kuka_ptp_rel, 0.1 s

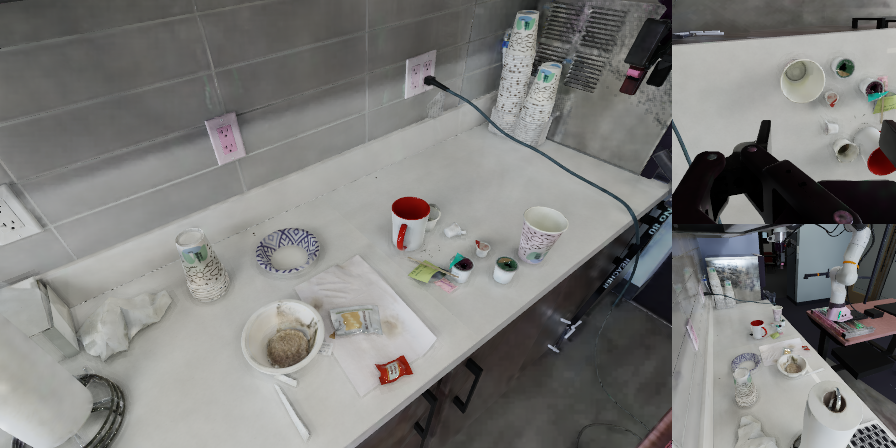R joints -6 -20 -18 -123 -2 104 -23, 412 -194 404, 2 8 -100, 2 100 8, 79. Camera 163 513 648, 66 -36 -66, -52 -85 -6

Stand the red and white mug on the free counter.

PTP_REL {A1 0.74, A2 2.17, A3 0.06, A4 -1.45, A5 0.51, A6 3.17, A7 -1.12}
GRIP(71.1)
